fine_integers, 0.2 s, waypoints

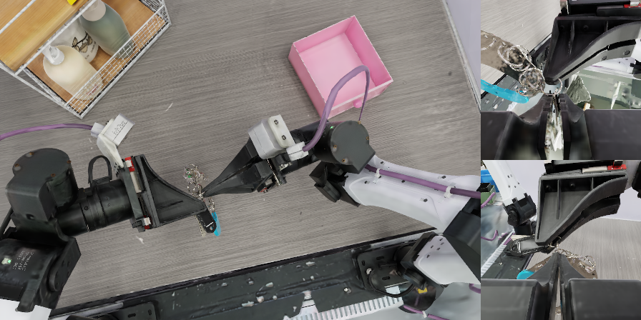R 204 39 231, -20 97 16, 98 21 -2, 3. L 188 67 239, 13 -92 -37, -4 -38 93, 7. Camera 141 5 764, 18 -4 -98, -22 -98 0
20395,3892,23105,-9588,-11584,-11041,311,18842,6713,23857,19516,490,1572,677

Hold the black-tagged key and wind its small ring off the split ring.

20196,3696,23128,-9587,-11585,-11040,0,18842,6713,23857,19512,484,1581,0
